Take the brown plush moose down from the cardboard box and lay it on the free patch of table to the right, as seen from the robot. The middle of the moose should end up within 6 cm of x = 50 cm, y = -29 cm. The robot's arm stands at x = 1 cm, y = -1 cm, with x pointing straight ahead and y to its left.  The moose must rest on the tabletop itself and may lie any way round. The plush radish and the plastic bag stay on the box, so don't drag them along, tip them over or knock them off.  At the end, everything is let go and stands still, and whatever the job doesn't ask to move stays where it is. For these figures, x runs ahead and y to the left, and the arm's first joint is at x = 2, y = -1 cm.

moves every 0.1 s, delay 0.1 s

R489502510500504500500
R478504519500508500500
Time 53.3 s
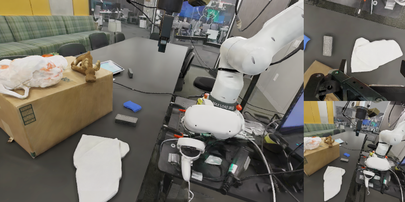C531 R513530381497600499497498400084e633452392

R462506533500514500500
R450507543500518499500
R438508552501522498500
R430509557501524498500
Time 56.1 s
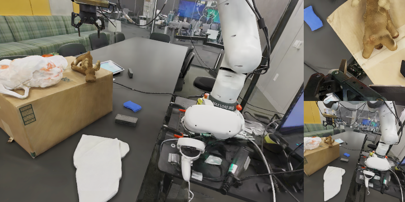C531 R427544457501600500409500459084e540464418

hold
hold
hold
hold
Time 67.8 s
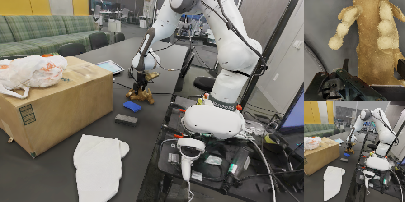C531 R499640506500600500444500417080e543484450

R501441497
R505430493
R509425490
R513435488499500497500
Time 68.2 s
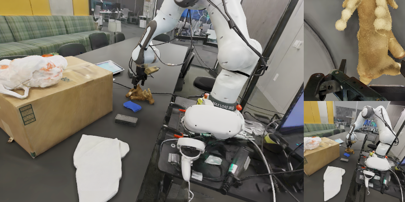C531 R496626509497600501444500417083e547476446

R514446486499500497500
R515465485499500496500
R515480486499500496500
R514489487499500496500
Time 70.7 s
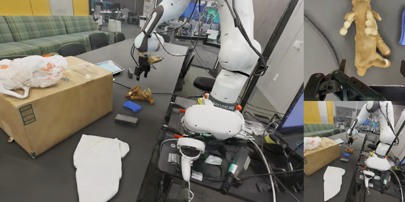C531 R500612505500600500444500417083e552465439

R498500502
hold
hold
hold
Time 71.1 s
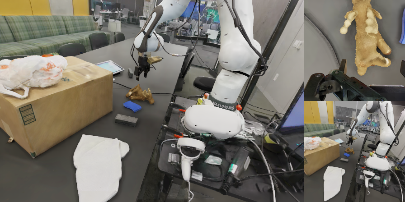C531 R499612505500600500444500417083e552466439

hold
hold
hold
hold
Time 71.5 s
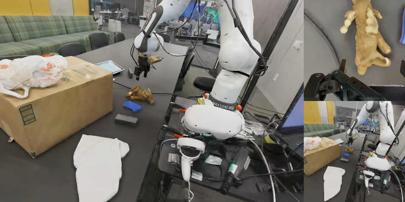C531 R499612505500600500444500417083e552466439

hold
hold
hold
hold
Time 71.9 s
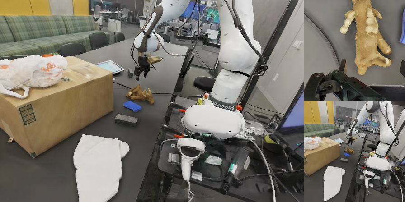C531 R499612505500600500444500417083e552466439

hold
hold
hold
hold
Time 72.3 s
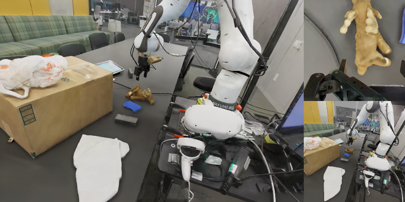C531 R499612505500600500444500417083e552466439

done
